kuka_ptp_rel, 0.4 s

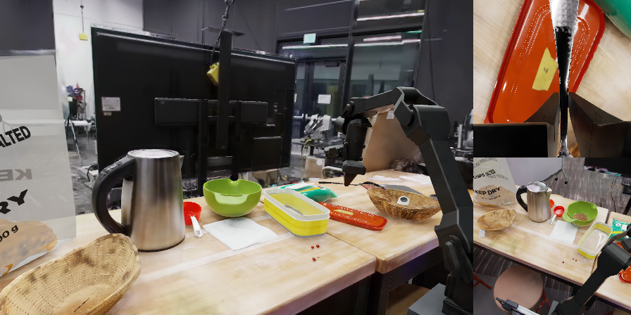R joints -29 127 118 -74 -1 -69, 400 -224 113, 11 -5 -99, 63 -77 11, 6. Camera -111 597 339, 79 -58 -18, -58 -81 5

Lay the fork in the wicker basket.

PTP_REL {A1 -15.30, A2 6.03, A3 8.30, A4 -0.55, A5 0.75, A6 4.63}
GRIP(0.0)
